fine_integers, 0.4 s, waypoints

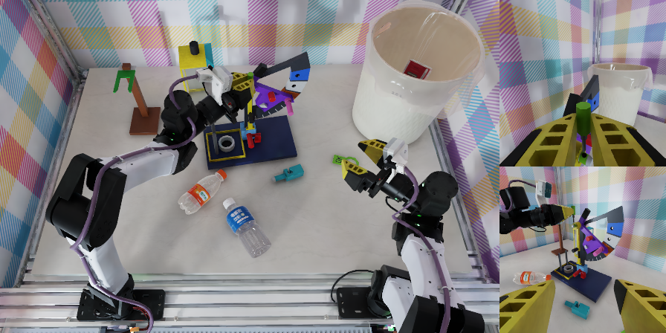R 268 -232 243, 69 72 3, 72 -69 -1, 58. L 435 0 299, 62 -77 15, -78 -63 0, 12. Camera -166 -6 948, 50 1 -87, -1 -100 -1
26809,-23181,24312,-17119,-7217,-17596,5780,43529,46,29942,15345,-7324,17899,1198

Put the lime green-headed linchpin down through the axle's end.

26811,-23186,24338,-17118,-7219,-17609,5865,43590,-28,28900,15379,-7305,17950,0
